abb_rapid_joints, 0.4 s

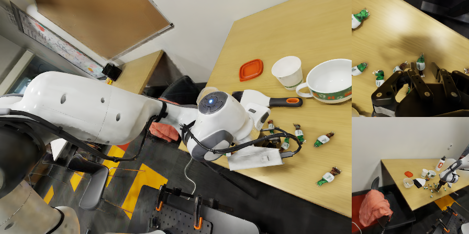R joints -30 37 -5 -129 11 166 -58, 411 -303 26, -1 0 -100, -21 98 0, 42. Camera 214 -519 636, 38 71 -59, 25 -69 -67
MoveAbsJ [-29.8,36.8,-5.0,-129.1,11.2,166.2,-58.3], vmax, fine, tool0;
g_MoveTo 42.1;

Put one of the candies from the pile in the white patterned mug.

MoveAbsJ [-29.9,39.1,-4.8,-127.5,11.4,167.0,-57.9], vmax, fine, tool0;
